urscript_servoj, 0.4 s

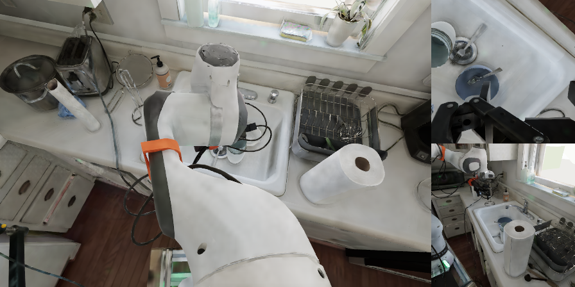R joints 8 -28 -2 -142 8 120 -16, 420 71 240, 9 15 -98, -33 94 12, 84. Camera 103 36 809, 45 -3 -89, -4 -100 1
servoj([0.1376, -0.4960, -0.0430, -2.4739, 0.1483, 2.0918, -0.2789])
rq_move(1)

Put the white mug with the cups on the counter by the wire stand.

servoj([0.1156, -0.3650, -0.1213, -2.4200, 0.1246, 2.1161, -0.3786])
